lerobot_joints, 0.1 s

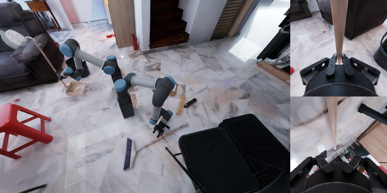R joints -234 -18 110 -169 -154 -34, 201 -675 92, -79 -45 -43, 12 -79 60, 85. L joints -21 -34 105 -214 -98 11, -720 424 281, -68 42 -60, 56 83 -7, 16. Camera -18 -997 1227, 21 59 -78, 93 -36 -2
{"right_j1.pos": -234.1, "right_j2.pos": -18.2, "right_j3.pos": 110.1, "right_j4.pos": -168.6, "right_j5.pos": -153.7, "right_j6.pos": -33.9, "right_grip.pos": 100, "left_j1.pos": -21.3, "left_j2.pos": -34.2, "left_j3.pos": 105.0, "left_j4.pos": -213.8, "left_j5.pos": -97.9, "left_j6.pos": 10.8, "left_grip.pos": 19}

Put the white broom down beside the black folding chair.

{"right_j1.pos": -234.1, "right_j2.pos": -18.2, "right_j3.pos": 110.1, "right_j4.pos": -168.6, "right_j5.pos": -153.7, "right_j6.pos": -33.9, "right_grip.pos": 100, "left_j1.pos": -21.3, "left_j2.pos": -33.7, "left_j3.pos": 104.7, "left_j4.pos": -213.9, "left_j5.pos": -98.0, "left_j6.pos": 10.9, "left_grip.pos": 0}
